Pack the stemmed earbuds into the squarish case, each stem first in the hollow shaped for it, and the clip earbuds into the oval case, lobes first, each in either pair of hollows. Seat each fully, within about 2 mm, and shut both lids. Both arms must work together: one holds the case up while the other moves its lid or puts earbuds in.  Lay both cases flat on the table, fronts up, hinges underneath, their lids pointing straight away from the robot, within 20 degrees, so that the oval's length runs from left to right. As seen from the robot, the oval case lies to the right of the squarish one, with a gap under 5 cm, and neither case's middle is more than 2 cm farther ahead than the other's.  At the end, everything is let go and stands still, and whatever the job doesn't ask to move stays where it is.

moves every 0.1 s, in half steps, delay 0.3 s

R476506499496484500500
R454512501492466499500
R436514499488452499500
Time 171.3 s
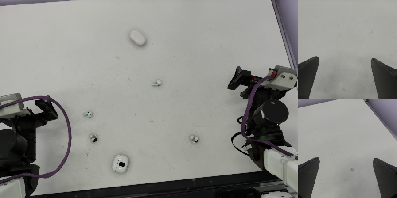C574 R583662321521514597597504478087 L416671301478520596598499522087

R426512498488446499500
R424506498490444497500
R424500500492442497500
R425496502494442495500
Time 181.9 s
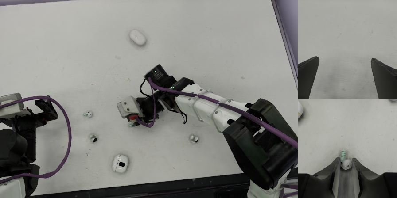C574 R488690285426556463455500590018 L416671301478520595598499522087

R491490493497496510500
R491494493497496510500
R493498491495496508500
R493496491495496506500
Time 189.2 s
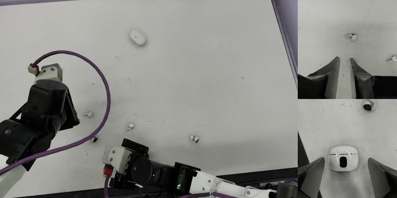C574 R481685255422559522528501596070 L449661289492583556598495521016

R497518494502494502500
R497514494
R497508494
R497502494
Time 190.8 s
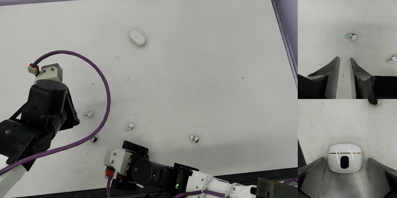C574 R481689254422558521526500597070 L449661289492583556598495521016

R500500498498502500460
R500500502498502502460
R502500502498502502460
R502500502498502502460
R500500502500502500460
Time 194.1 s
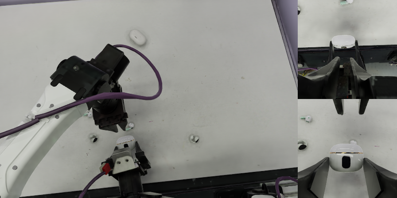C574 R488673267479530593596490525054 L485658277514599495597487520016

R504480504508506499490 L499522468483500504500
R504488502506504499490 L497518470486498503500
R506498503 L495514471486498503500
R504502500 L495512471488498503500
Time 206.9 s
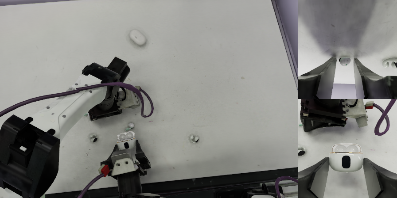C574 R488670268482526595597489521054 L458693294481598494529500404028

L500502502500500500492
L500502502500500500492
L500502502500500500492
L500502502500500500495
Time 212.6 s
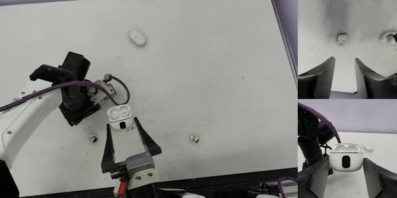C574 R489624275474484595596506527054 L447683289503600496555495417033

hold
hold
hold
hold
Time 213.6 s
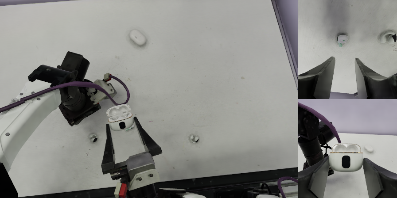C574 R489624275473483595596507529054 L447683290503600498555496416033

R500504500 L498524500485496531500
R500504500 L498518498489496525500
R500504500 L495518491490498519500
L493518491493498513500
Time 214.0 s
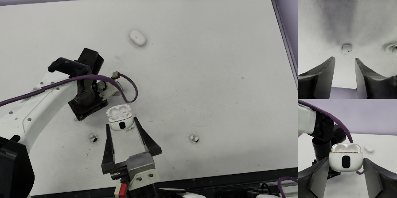C574 R489624275473483595596507529054 L450686293493600494554499416033

L495522493495498512500
L495528493495498512500
L497528494495498510500
L497524494495498510500
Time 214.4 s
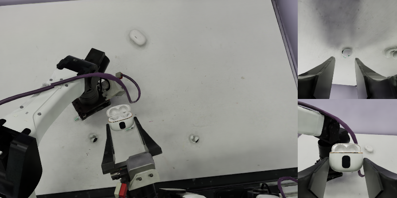C574 R489624275473483595596507529054 L450688293488599491555499416033

L497522494495498510500
L497520492493498509500
L497520492493498509500
L497520492495500510500
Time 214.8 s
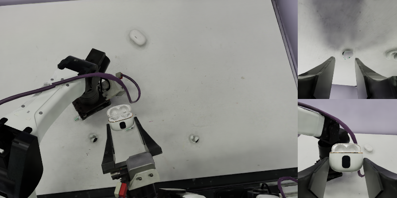C574 R489624275473484595596507528054 L450689293488599492555500417033

L499514494495500508500
L500506496
hold
hold
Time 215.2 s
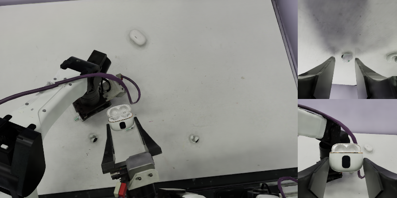C574 R489624275473484595596506528054 L450691293486598489555499417033

hold
hold
L500502498
L500506496
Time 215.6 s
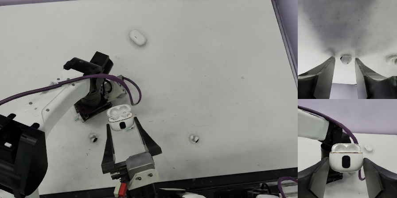C574 R489624275473484595596506528054 L450692292484598489555500417033

L500506496500500500495
L500504496500500500495
L500506496500500500492
L500506496498500500492
L500504496498500500492
L500504496498500500492
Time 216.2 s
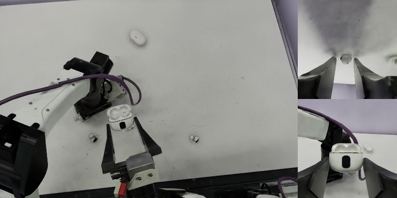C574 R489624275473484595596506528054 L450692292484598489556500417028

L500504496500500500492
L500504496500500500492
L500504498500500500493
L500502498500500500495
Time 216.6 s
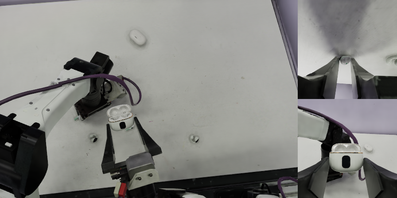C574 R489624275473484595596506528054 L450692292484598489556500417019

L500502500500500498506
R498506504 L500484496498498498500
R495510508500498500490 L499466492
R490524515 L500436496501488492500
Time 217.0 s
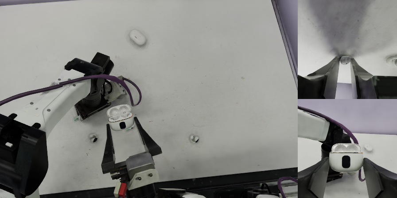C574 R489624275473484595596506528054 L450692292483598489555500417018

R490532523 L500408502506476485500
R485538525 L503382514516466478500
R483536524502494504490 L503364526525458472500
R486520515503492506490 L502386522522468478500
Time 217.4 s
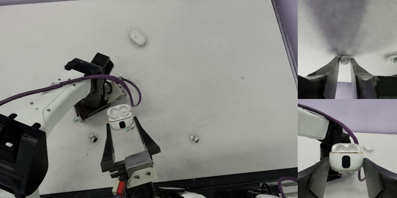C574 R489626276474484595596505527054 L450691291483598486557498418018

R486516515503492508490 L506392521522466478500
R484514516503494508490 L506398517520464478500
R480520522503494508490 L508390521525458476500
R477524526503494506490 L505376531531454475500
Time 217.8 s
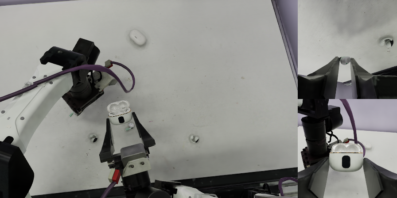C574 R488633280474485595596502527054 L449677294494600494569500428018

R475520529503494508490 L508370535535452476500
R471512529503494510490 L512374535537452478500
R464508532503492512490 L515382534536452480500
R458502534504492515490 L515386534536452482500
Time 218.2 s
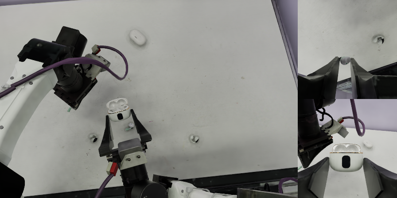C574 R486639283474485595596500527054 L450667297502600503581500442018

R454500539504492515490 L516388538538452482500
R451502541504492515490 L516386542542450484500
R447500547505492513490 L517390544543450489500
R442498550505494513490 L519390548545448491500
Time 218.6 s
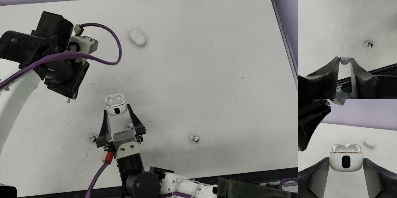C574 R483645288473486595596498527054 L452655301506598517592501461018

R434492555505494513490 L524392557549448493500
R434490553505494511490 L528398557549452495500
R448488539505494509490 L521414548543462496500
R459486530503494506490 L521426548541466496500
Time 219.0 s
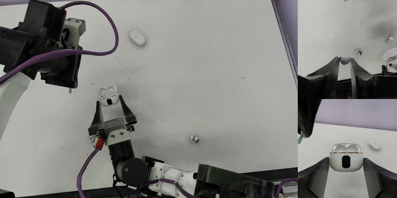C574 R477648296473484595596499527054 L454645306504595531599501483018

R468484521503494506490 L521440546539470496500
R470480519503494506490 L523444549537472496500
R476482516503496508490 L519446544535478496500
R483484512501496508490 L511458533526486497500
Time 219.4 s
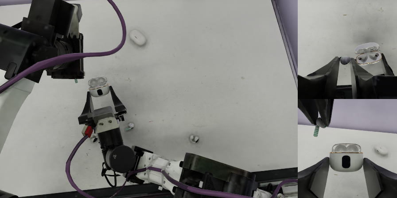C574 R470650302473482595596500528054 L459638310498590543600502500018

R485484506501496506490 L503470526522490498500
R487482505501496508490 L500480518518494498500
R489480505501496508490 L501486514514498497500
R489478505501496508490 L501482508514500497500
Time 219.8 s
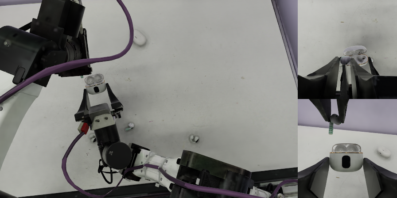C574 R468649304472482594596500528054 L462636312494587549600502508018

R491480505501498508490 L503470510519500496500
R496484504501498506490 L503464510519500496500
R498488502 L503458510521500496500
R500494500 L503452514521500494500
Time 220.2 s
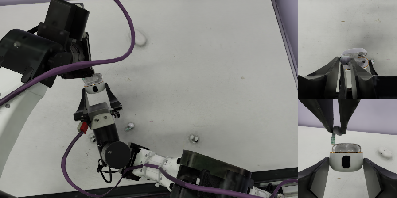C574 R467649304472482594596501529054 L462641312493588547600503509018

R500496500 L501452512521500496500
R502496500 L501450514519500496500
R502496500 L501452512519500496500
R502496500 L501456512517500496500
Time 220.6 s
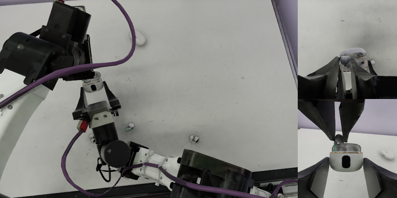C574 R467648304471481594595502530054 L462642312493588547600503509018

R502496500 L501464512514500497500
R502496500 L501478510510500499500
R502496500 L501490508
R502496500 L501498506
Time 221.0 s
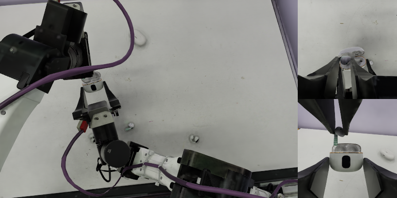C574 R467648304471481594595503530054 L462638312494585552600501509018

R502496498
R502496498
R502496498 L500506500
R500496498 L500508500
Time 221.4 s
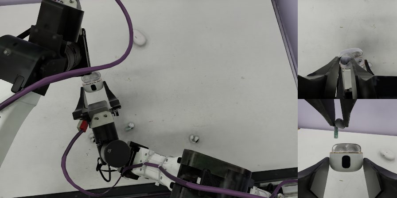C574 R467648304471481594595503530054 L462635313495583555600500509018

L500508500
L500506500
L500506500
L500506498
R502496500 L500506498
L500506500
L500506500
L500506500
L500506498
L500506498
L500506498
L498514496
L499522492500502498500
L499528490
L499518488504502496500
L501494492511502493500
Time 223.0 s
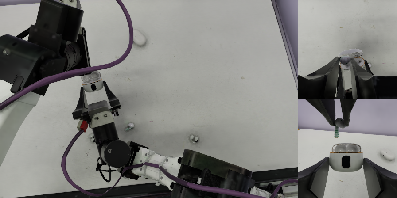C574 R467647304471481594595503530054 L462636313495583555600500509018

L503484490513502493500
L503488488509502495500
L503494486506502497500
L504498484
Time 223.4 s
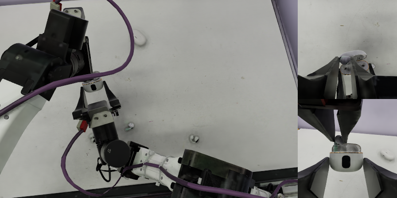C574 R467647304471481594595503530054 L461642312494584554600501509018

L502498484
L502496482
L502498482
L502496482
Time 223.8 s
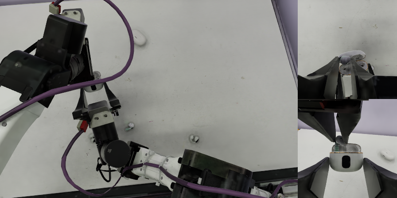C574 R467647304471481594595503530054 L462642312495582557600500508018

L500496482
L500496482
L500496482
L500498484
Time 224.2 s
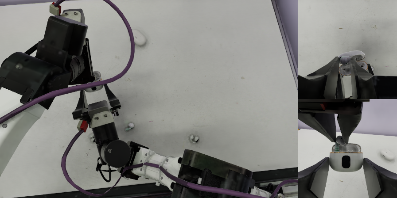C574 R467647304471481594595503530054 L462642312495581558600500508018

R500506500 L500502484
R500508500 L499504486494500499500
R500506500 L499506490
R500504500 L499508492
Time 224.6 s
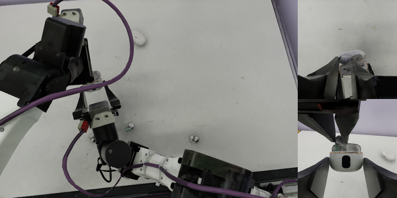C574 R467646304471480594595504530054 L462641312496581559600499508018

L498508496
L500508496
L500506498
L500502504
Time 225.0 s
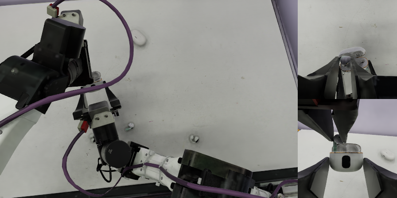C574 R467647304471480594595503530054 L462641310496581558600500508018

L497498512
L497498512
L497498512
L497498512
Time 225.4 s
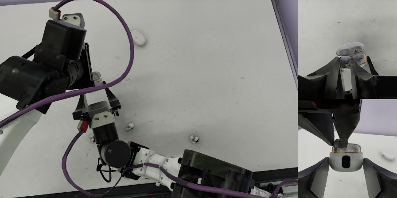C574 R467647304471481594595503530054 L463642309497583556600498507018

L497498512
L497498512
L497498510
L499498510
L499498510
L501498508
L501498506
L504500504
L502498504
L502498504
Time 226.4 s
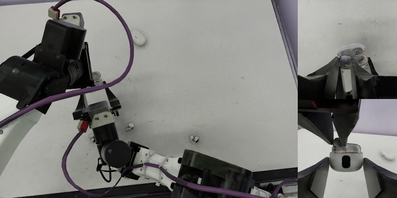C574 R467647304471481594595503530054 L462642309496583556600499508018

L502502500
L505504494
L503508490
L501512486502500500500
L500510484
R498494500 L498504484
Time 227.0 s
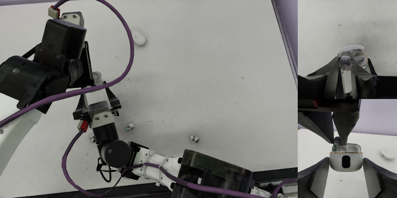C574 R467647304471481594595503530054 L462642310496582557600499508018

R498492500 L495496487
R498492500 L493496487
R498492500 L493496487
R498492500 L493496487
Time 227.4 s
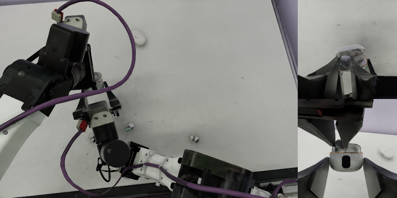C574 R467648304471482594596501529054 L463644309497582557600499507018

R498492500 L495496487
R498496500 L495500489
L495502491
L495504493
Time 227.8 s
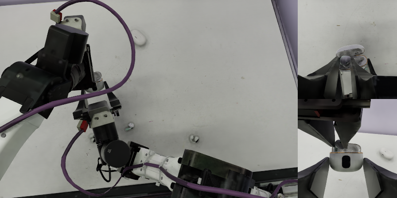C574 R467648304472481594596502529054 L463643309497581559600498507018

L495504493
L495504493
L495504493
L496504496
L496502496
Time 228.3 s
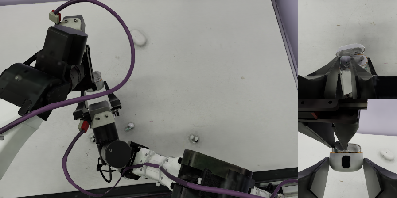C574 R467647304472480594595503530054 L463643309497581559600498508018

L498502498
hold
hold
hold
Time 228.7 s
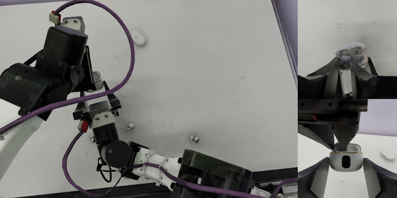C574 R467647304471480594595503530054 L463643308497581558600498508018

L498500498
hold
L500498498500498502500
L500500498
L498500498
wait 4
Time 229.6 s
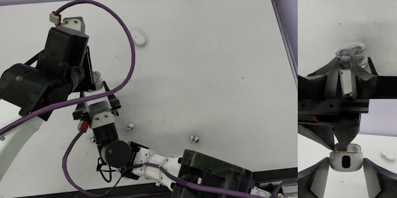C574 R467647304471480594595503530054 L463643308496581558600499508018

L500500498498500500514
L500500498498500500508
L500500498500500500505
L508498501
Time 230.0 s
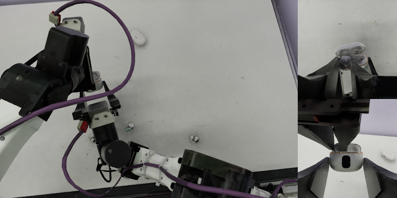C574 R466647304471480593595503531054 L462643308495581558600499509019

L508498501
L506498501
L506498501
R496504496 L504486504496504498500
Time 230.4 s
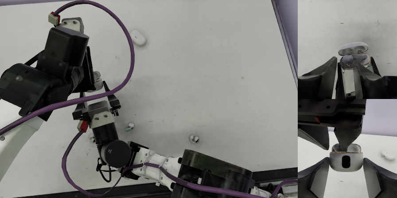C574 R467647304471480594595503530054 L462643308494581558600501510026

R495508493 L501472506494504497500
R482520480498494500490 L509466507490514497500
R471536467498488500490 L521470512488524497500
R464548460496484500490 L533494508482534498500
R459558453494480499490 L542514498478542500500
R457560451494478497490 L549532489476548501500
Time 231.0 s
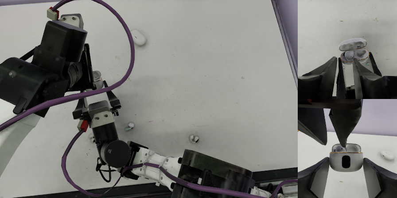C574 R467647304472480594596504529054 L463638307496583555600501506026

R460558456494478497490 L556538484474552501500
R464558460496478498490 L560540482476552501500
R468560462494478497490 L568540481478554502500
R470560463494478495490 L569544477479554504504
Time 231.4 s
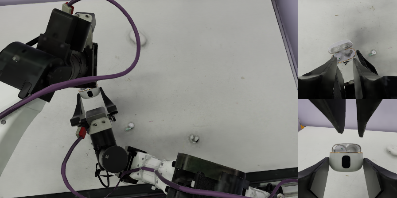C574 R463651300468481593594505534054 L466641306502589545600503491026

R470558461494476495490 L569546477479554506500
R472560461495476493490 L567550477481552506505
R474568461495474491490 L565554477481552506500
R478572463493474491490 L561560474481552508500
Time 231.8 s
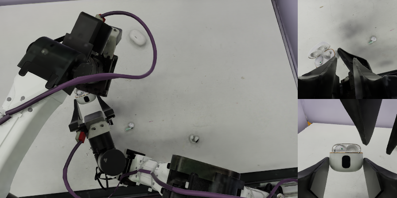C574 R460654298463482591592507539054 L473647302507595531595504468028

R480572464493474491490 L561562474483552508500
R480568464493474491490 L559566474485552508500
R480568466493474491490 L555570472487552509500
R481570466493474491490 L547578471489552509500
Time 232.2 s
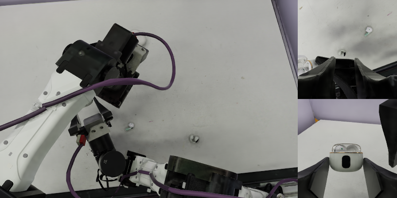C574 R458657296457483589589508545054 L481656296507598518584504446031

R483572468493474491490 L538588468491552511500
R489566473493478491490 L528572483493540505500
R491562475493478491490 L517568492498534504500
R493556475493478491490 L510560499502528500500
